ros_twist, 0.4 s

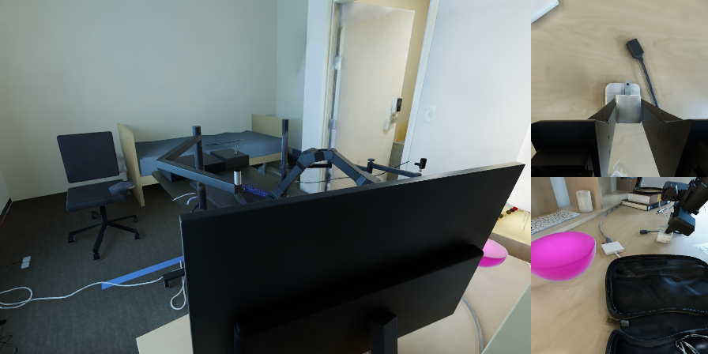R 484 125 44, 42 -17 -89, 4 -98 20, 23. Camera 876 -667 603, -76 55 -33, 59 81 0

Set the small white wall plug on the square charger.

twist: {linear: {x: 0.001, y: -0.001, z: 0.011}, angular: {x: 0.00, y: -0.01, z: -0.03}}
gripper: {position: 0.041}
